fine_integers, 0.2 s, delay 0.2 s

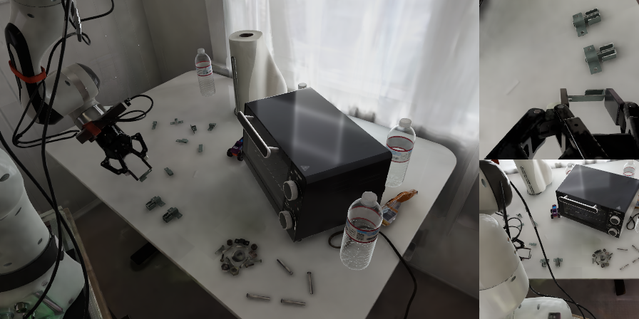R 271 237 61, 32 -62 -71, -94 -12 -32, 45. Camera 190 -541 647, 35 70 -62, 86 -51 -9
27149,23748,6116,19166,-19188,10589,4472

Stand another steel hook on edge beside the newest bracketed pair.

24532,23566,4439,19279,-14921,10101,432
